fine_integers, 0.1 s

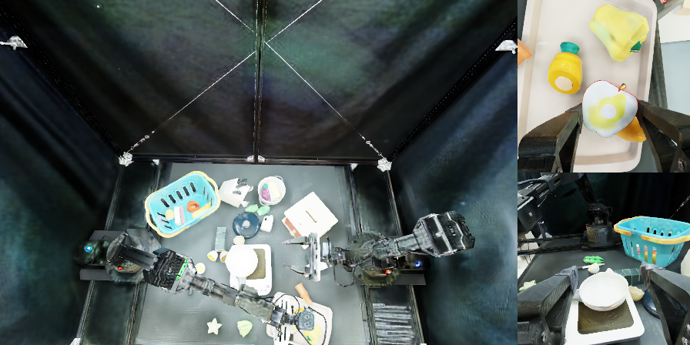R -16 -103 203, 7 100 5, 100 -7 -4, 62. L -230 -133 36, -21 -46 -86, -98 10 18, 48. Camera -173 6 1137, 44 -2 -90, 1 -100 3
-1567,-10303,20308,-12367,-11061,-12522,6182,-22963,-13304,3560,18153,-19140,2710,4756

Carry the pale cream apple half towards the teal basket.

-792,-11288,20694,-12366,-11032,-12552,6226,-19212,-11797,9113,18570,-16798,2674,4075
